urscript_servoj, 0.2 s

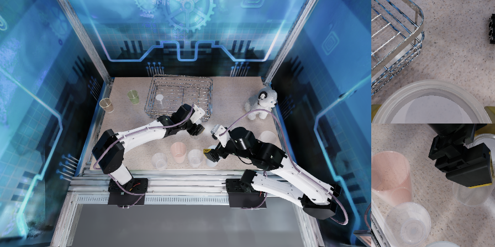R joints 55 41 52 -49 0 0, 138 -109 256, 46 66 -60, 82 -58 0, 92. L joints -51 94 68 -17 0 -1, 289 -52 165, 45 -56 -69, -78 -63 1, 65. Camera -170 1 957, 50 1 -87, 1 -100 0
servoj([0.9622, 0.7098, 0.9120, -0.8474, 0.0044, 0.0050]) # right
rq_move(4) # right
servoj([-0.8875, 1.6413, 1.1813, -0.2944, 0.0075, -0.0157]) # left
rq_move(76) # left

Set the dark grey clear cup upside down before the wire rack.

servoj([0.9637, 0.7098, 0.9120, -0.8474, 0.0051, 0.0050]) # right
rq_move(0) # right
servoj([-0.8874, 1.6491, 1.1840, -0.3191, 0.0070, -0.0128]) # left
rq_move(106) # left
